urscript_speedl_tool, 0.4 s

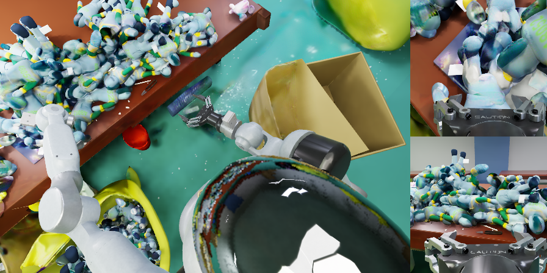R -80 799 380, -79 25 55, 57 1 82, 101. L -666 931 279, -53 85 3, 6 0 100, 89. Camera 1233, 0 96 29, 100 0 0

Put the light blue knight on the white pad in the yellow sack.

speedl(in_tool([0.000, 0.000, 0.000, 0.00, 0.00, 0.00]), a=5) # right
rq_move(0) # right
speedl(in_tool([-0.001, 0.000, -0.001, -0.01, 0.01, 0.00]), a=5) # left
rq_move(155) # left
